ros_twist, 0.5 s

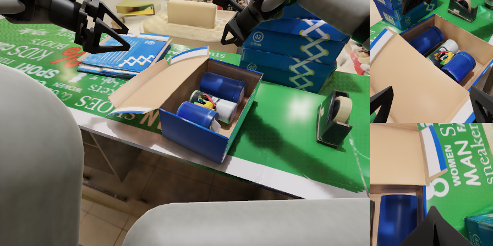R 652 -80 188, 49 42 -77, 80 -56 21, 0. L 499 193 267, 19 -84 -50, -98 -22 0, 88. Base. Camera 63 63 446, 67 -2 -74, -3 -100 0

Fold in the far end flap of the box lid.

right_twist: {linear: {x: 0.070, y: -0.012, z: -0.038}, angular: {x: 0.40, y: 0.01, z: -0.54}}
right_gripper: {position: 0.000}
left_twist: {linear: {x: 0.000, y: 0.000, z: 0.000}, angular: {x: 0.00, y: 0.00, z: 0.00}}
left_gripper: {position: 0.090}
cmd_vel: {linear: {x: 0.000, y: 0.000}, angular: {z: 0.000}}
